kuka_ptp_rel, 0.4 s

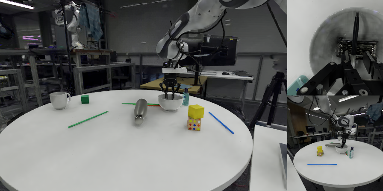R joints -13 41 -13 -91 18 118 21, 601 -233 74, -14 20 -97, 82 57 0, 29. Camera 185 591 328, 58 -77 -26, -80 -60 1

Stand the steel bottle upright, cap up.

PTP_REL {A1 2.19, A2 -4.79, A3 -1.05, A4 -2.45, A5 -1.99, A6 0.65, A7 2.02}
GRIP(69.7)
